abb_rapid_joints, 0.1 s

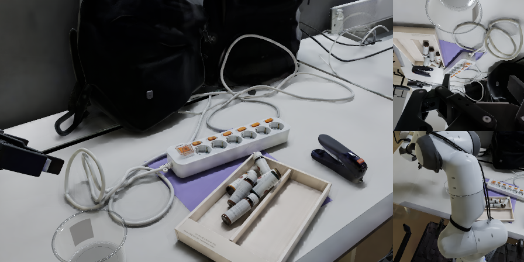R joints 30 33 18 -96 -45 92 138, 503 275 215, 14 -72 -68, 96 26 -8, 88. Camera 20 359 544, 67 -50 -55, -60 -80 0
MoveAbsJ [30.4,33.2,17.6,-95.8,-45.1,91.7,137.8], vmax, fine, tool0;
g_MoveTo 87.7;

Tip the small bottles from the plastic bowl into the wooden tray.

Stop;
